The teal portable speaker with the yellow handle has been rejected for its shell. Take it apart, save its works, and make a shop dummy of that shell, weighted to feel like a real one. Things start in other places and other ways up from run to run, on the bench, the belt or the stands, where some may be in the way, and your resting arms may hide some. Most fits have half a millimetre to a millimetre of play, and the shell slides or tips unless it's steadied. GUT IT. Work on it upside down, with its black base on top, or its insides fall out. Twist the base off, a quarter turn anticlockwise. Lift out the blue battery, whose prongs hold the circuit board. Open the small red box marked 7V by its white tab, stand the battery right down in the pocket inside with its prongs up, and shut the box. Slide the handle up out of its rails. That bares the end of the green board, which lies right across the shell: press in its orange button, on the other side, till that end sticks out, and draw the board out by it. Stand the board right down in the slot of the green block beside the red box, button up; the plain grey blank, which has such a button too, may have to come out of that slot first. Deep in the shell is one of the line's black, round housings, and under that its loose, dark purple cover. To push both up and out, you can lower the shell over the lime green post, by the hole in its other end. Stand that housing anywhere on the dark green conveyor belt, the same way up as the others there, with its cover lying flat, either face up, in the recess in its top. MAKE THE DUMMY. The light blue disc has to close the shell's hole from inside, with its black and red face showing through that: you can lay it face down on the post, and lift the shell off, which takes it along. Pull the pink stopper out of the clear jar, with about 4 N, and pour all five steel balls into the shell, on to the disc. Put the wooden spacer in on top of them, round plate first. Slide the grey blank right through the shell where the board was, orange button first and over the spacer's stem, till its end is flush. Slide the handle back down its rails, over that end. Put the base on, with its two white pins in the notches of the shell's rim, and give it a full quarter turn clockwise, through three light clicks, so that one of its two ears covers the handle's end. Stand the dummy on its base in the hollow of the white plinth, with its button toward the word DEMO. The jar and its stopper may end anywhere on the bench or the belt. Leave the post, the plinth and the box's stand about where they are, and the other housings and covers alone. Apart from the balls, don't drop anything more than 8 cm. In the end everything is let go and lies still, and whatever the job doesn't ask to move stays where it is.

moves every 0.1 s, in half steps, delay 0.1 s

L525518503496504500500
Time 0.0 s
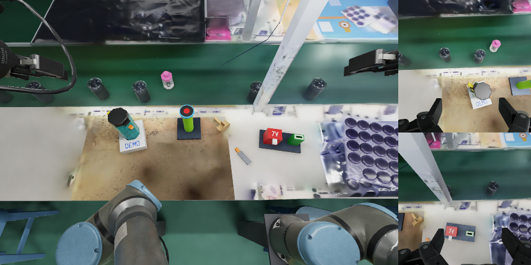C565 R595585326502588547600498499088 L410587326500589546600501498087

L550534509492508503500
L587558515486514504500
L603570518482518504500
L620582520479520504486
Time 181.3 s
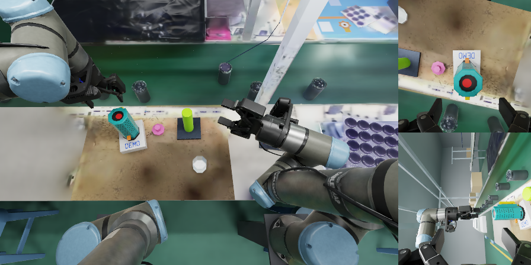C565 R511610317409500542499600499088 L426627332500600500403500475087

done
